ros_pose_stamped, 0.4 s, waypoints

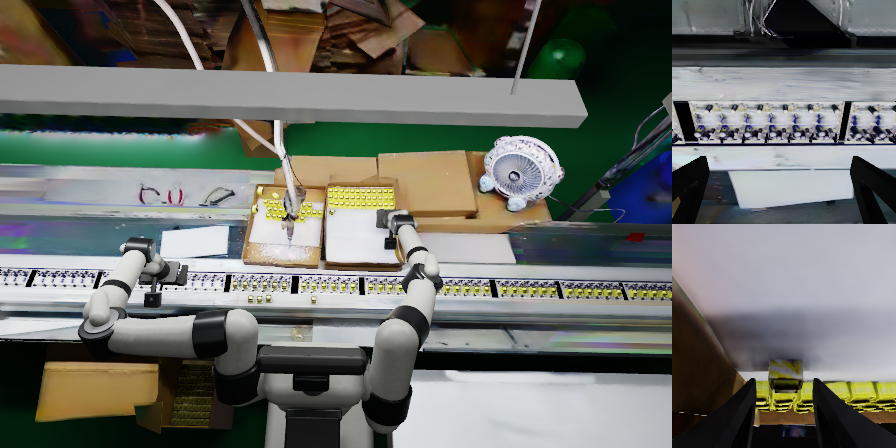R 624 -231 23, 59 1 -81, -2 100 0, 36. L 308 479 119, 0 1 -100, -1 100 1, 89. Camera -111 -29 1288, 48 -1 -88, 2 -100 2
right_pose: {position: {x: 0.6238, y: -0.2309, z: 0.0233}, orientation: {x: -0.011, y: 0.951, z: 0.003, w: 0.309}}
right_gripper: {position: 0.0358}
left_pose: {position: {x: 0.3076, y: 0.4786, z: 0.1192}, orientation: {x: -0.003, y: 1.000, z: 0.005, w: 0.002}}
left_gripper: {position: 0.0892}

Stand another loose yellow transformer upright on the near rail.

right_pose: {position: {x: 0.6242, y: -0.2298, z: 0.0233}, orientation: {x: -0.012, y: 0.949, z: 0.006, w: 0.314}}
right_gripper: {position: 0.0095}
left_pose: {position: {x: 0.3074, y: 0.4786, z: 0.1192}, orientation: {x: -0.003, y: 1.000, z: 0.005, w: 0.001}}
